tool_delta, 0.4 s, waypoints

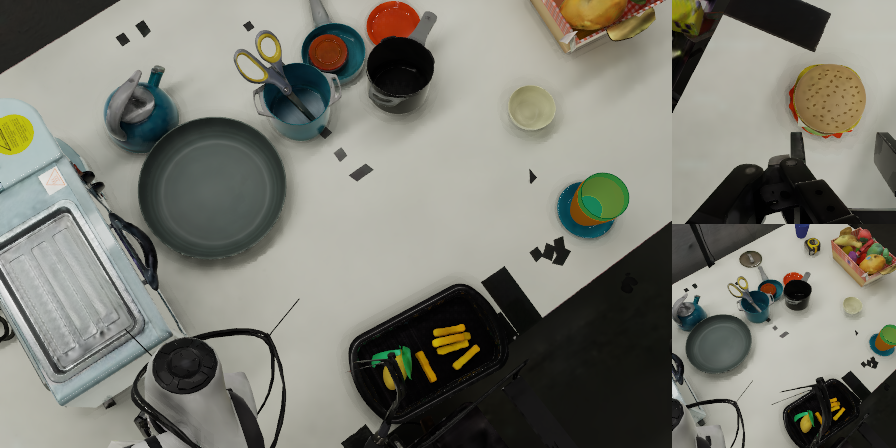R -217 1142 -62, -17 94 -31, -89 -1 46, 48. Camera 1281, 0 97 23, 100 0 0

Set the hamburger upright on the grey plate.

R497505505500499501499
